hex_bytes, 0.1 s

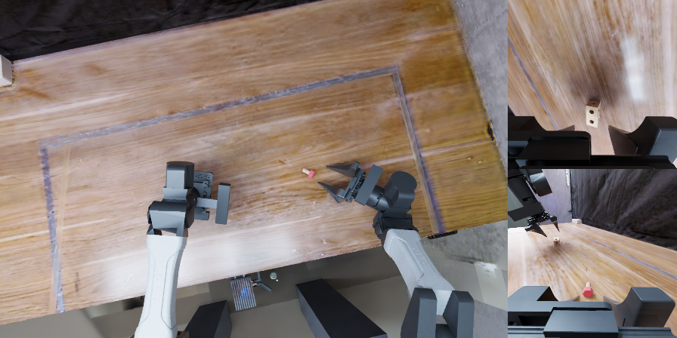R 194 922 117, -84 24 48, 49 -2 87, 47. L -195 892 86, 4 95 30, -11 31 -95, 68. Camera 959, 0 99 15, 100 0 0

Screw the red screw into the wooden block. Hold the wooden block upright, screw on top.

7EC7F883C8008008005F17FB7EA84280080080028F
